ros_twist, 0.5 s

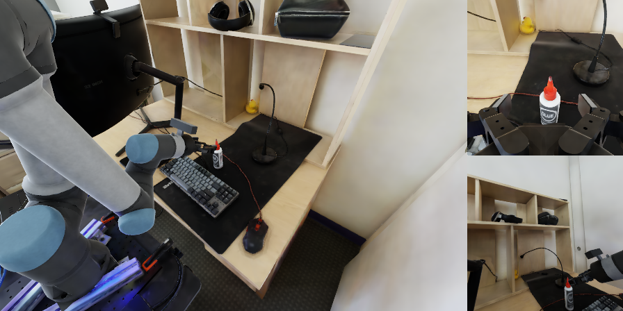R 510 -28 168, 86 5 -51, 6 -100 -1, 84. Camera 98 -462 620, 61 44 -66, 59 -81 0

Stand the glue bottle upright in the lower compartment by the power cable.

twist: {linear: {x: -0.010, y: -0.009, z: -0.030}, angular: {x: 0.01, y: -0.01, z: 0.03}}
gripper: {position: 0.084}
